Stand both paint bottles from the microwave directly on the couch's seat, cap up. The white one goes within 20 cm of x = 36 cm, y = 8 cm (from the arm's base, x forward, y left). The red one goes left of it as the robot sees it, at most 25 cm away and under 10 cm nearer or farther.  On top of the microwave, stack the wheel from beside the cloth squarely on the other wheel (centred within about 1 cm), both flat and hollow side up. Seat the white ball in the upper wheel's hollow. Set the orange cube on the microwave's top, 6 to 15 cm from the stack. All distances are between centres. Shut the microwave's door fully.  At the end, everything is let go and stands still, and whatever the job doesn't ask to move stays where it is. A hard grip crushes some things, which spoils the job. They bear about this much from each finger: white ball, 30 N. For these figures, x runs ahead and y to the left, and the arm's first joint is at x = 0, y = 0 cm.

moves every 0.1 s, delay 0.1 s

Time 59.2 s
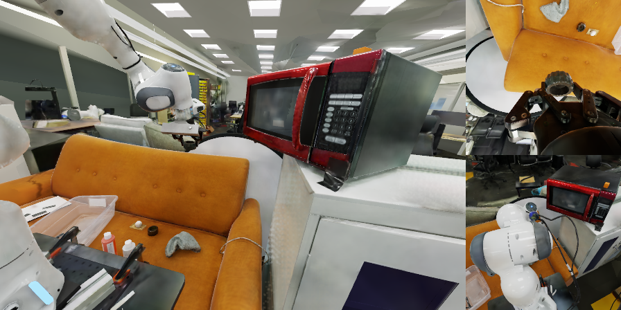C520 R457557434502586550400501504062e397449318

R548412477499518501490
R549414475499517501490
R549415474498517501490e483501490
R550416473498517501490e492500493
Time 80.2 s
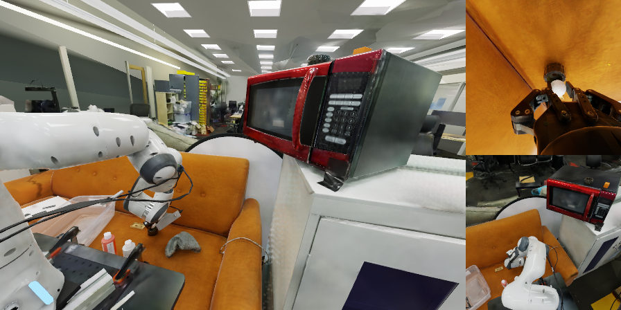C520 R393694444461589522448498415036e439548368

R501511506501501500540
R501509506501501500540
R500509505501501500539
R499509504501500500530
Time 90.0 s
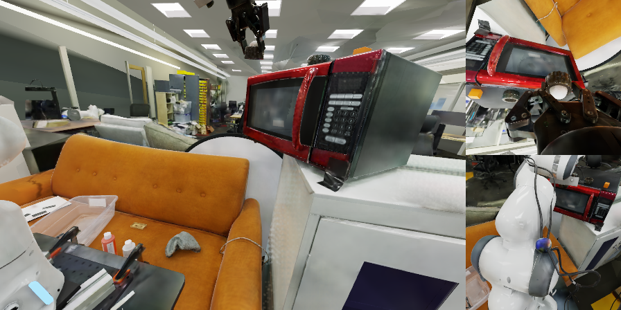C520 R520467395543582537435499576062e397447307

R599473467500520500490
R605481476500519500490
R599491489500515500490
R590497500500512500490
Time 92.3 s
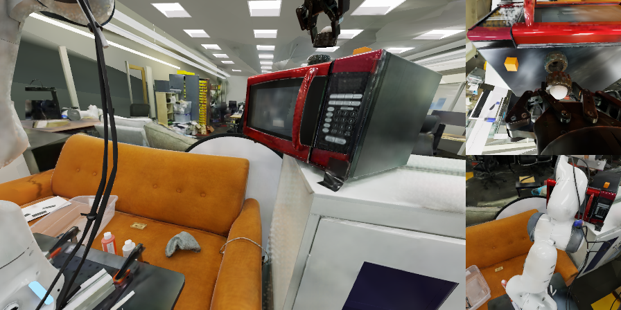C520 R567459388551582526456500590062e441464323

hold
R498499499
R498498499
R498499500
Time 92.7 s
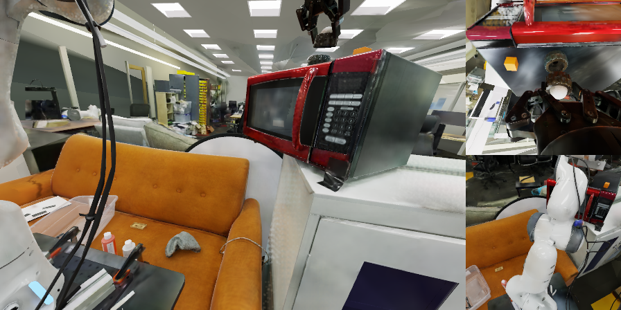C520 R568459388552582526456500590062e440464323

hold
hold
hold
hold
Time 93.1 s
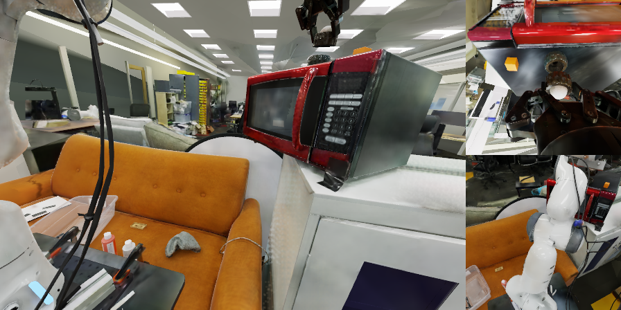C520 R567459388552582526456500590062e440463323

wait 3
R498502499
R495504497500500501490
R493508496
R493510496
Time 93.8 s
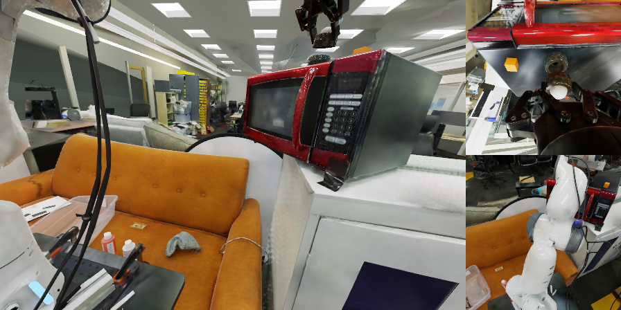C520 R567460388552582525456500590062e439463322

R493512497
R494514499
R494515500
R494515500
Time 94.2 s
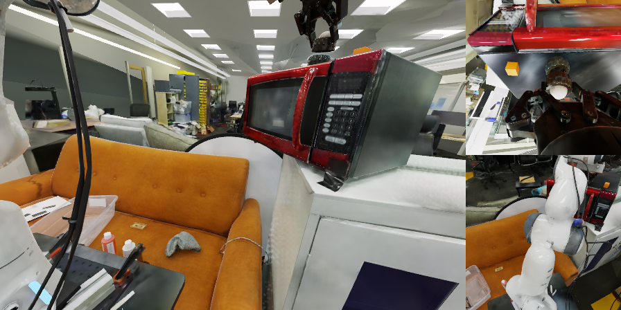C520 R566463387552582524456501590062e436460321

R495510500
R495505500
R495504500
R496504501
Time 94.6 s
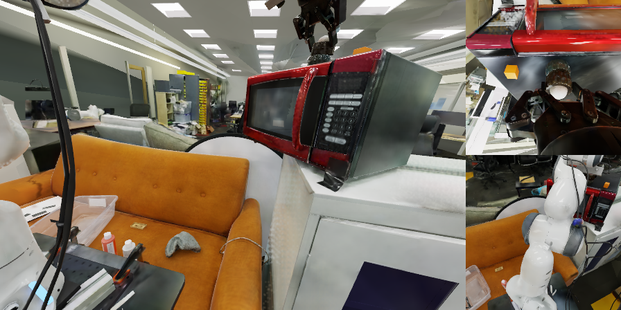C520 R566465387552582524456502590062e434459319

R496504502
R496504502
R497504502
R498504502
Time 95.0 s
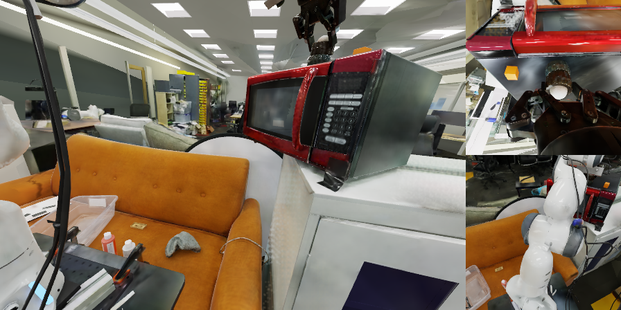C520 R566465387552582525456500590062e433458319

R499502501500500501525
R501499500500500500525
R501499500500500500525
R501496500500500499518
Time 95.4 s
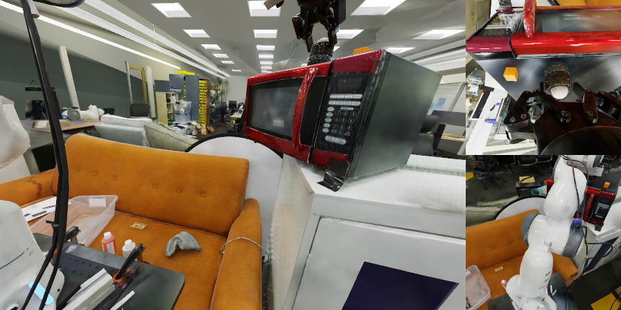C520 R565466387551582526456499590071e433458319

R502493499500500498510
R502491499
R493482495
R484473490
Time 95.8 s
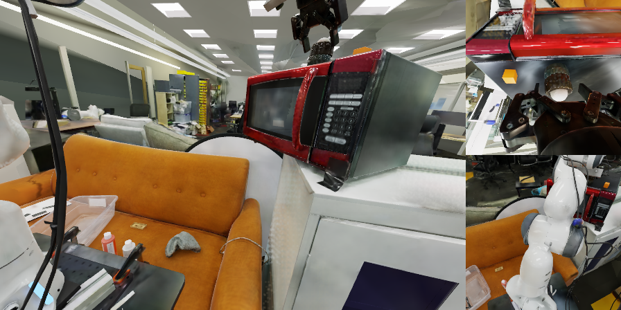C520 R565467387550582526456499590086e432458319

R475469486
R468470481
R453472474
R441474468
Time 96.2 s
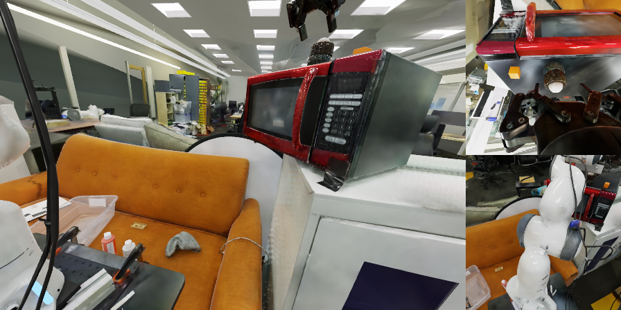C520 R559459384552581527456499590086e426455316

R442480468
R446485469
R464493477
R480499485
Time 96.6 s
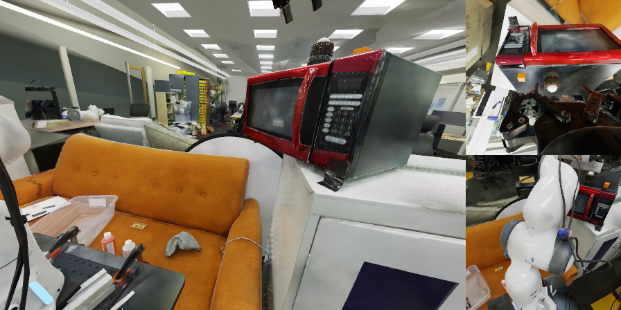C520 R544452377552581527456499590086e413449311

R493502492
R501501496
R504498497
R505495498
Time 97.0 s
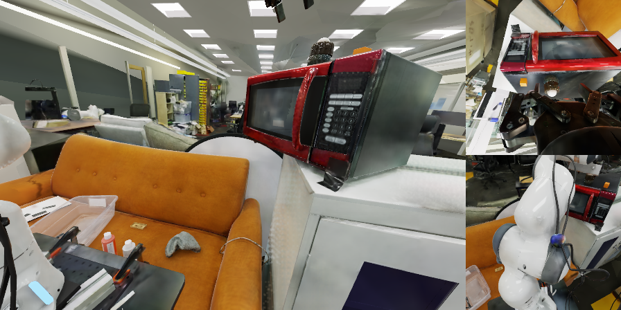C520 R539453375551582526456499590086e407448309

R505494499
R504494500
R503494501
R502495501
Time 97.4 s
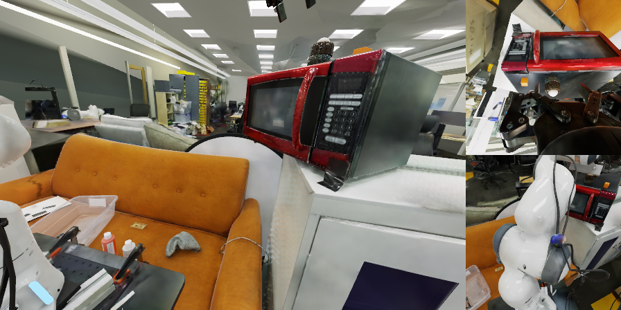C520 R540453374552582525456500590086e407448309

R502496501
R502498501
R502500501
R502501501
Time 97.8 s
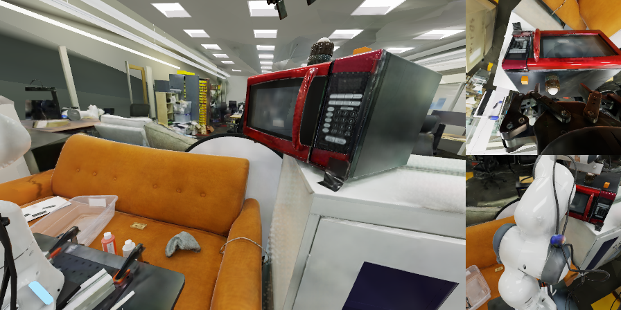C520 R540452374553581526456500590086e407448309

R502501501
R502501501
hold
hold
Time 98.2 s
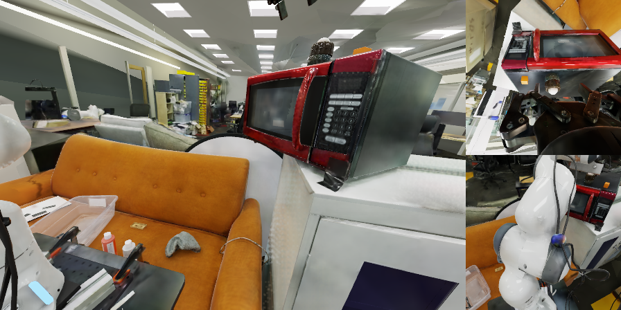C520 R541452374552581526456500590086e408448309

hold
hold
hold
hold
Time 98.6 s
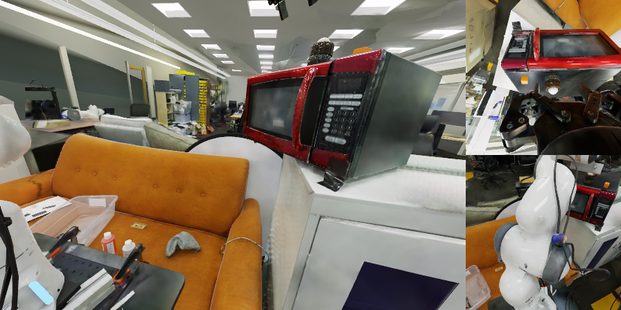C520 R541452374552581526456500590086e408448309

hold
R498501500
R498501500
R498501500
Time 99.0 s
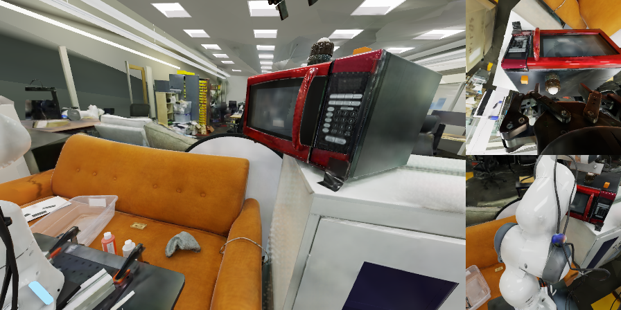C520 R541452374552581526456500590086e408448309

hold
hold
hold
hold
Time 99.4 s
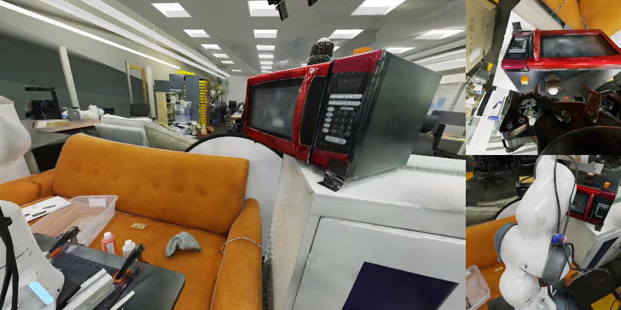C520 R541452374552581526456500590086e408448309

hold
hold
hold
hold
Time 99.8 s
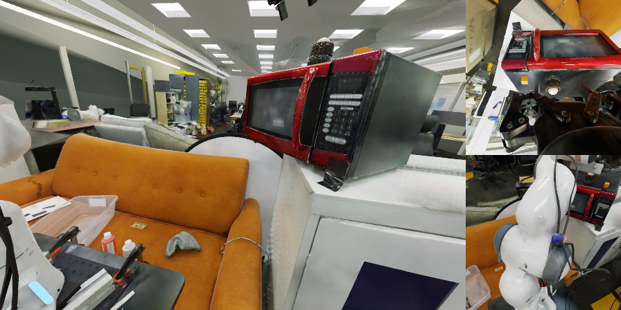C520 R541452374552581526456500590086e408448309

done
